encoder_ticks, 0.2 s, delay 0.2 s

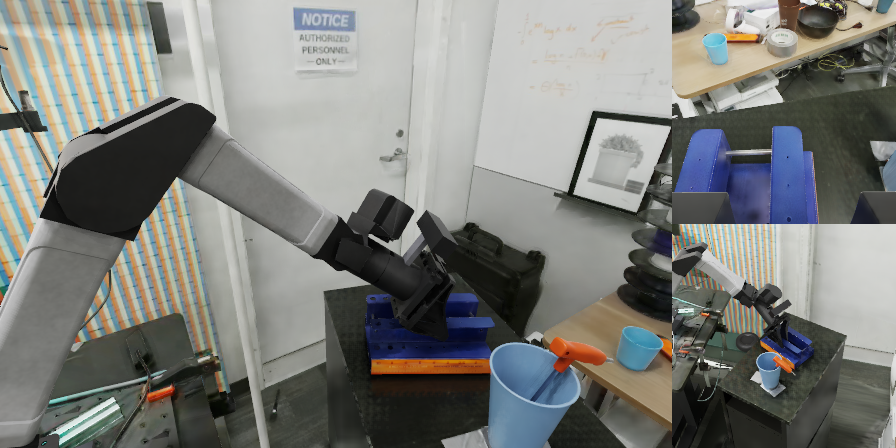R joints 7 125 81 5 29 20, 544 -6 71, 73 -41 -55, -47 -88 2, 21. Camera 205 -315 458, 42 80 -42, 88 -47 -2
2124,3465,2968,2100,2380,2279,21

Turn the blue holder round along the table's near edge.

2098,3409,2916,2154,2128,2087,0
